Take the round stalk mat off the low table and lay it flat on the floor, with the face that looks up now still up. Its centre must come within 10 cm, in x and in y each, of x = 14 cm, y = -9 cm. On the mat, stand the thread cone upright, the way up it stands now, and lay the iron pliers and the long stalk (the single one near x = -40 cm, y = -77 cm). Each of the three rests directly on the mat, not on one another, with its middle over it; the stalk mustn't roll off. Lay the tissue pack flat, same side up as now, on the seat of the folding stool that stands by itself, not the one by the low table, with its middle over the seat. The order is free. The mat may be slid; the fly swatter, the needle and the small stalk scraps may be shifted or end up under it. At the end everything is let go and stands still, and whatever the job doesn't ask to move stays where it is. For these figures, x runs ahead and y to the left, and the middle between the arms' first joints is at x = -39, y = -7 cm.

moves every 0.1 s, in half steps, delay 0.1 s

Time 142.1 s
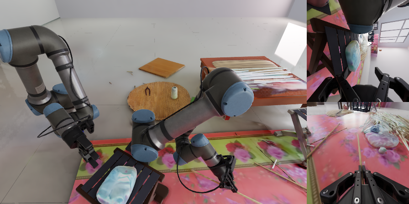C537 R600710351559567455445493417007 L446645345572537441529407477087

R545464564498482493492
R565442601496472488492
R579424639497466484492
R580408674498458480492
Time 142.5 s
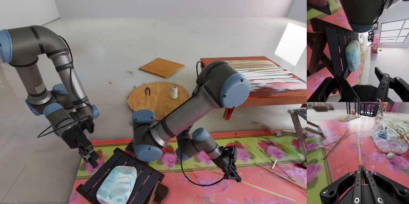C537 R611700367570562463457495410007 L446645345572537441529407477087

R577394706500452477492
R561382733500446475492
R539372755503444473492
R508362770505442472492
